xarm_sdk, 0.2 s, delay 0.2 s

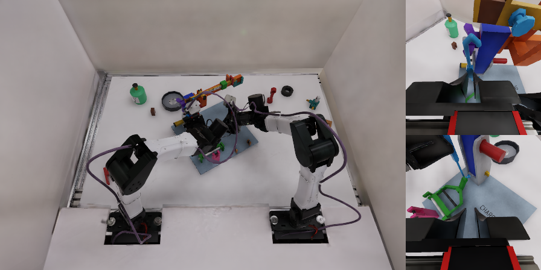R 380 -34 69, 14 91 -39, 97 -20 -13, 20. L 366 101 136, 85 46 -25, 49 -87 9, 14. Camera -169 41 950, 50 1 -87, -1 -100 -1
right.set_servo_cartesian([380.4, -33.7, 69.1, -161.7, -65.9, 61.3])
right.set_gripper_position(181)
left.set_servo_cartesian([366.4, 100.8, 136.0, 161.3, -74.5, 47.6])
left.set_gripper_position(122)

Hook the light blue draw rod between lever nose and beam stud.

right.set_servo_cartesian([380.5, -33.7, 69.2, -161.7, -65.9, 61.4])
left.set_servo_cartesian([369.5, 93.7, 137.7, 159.1, -74.6, 49.7])
left.set_gripper_position(0)
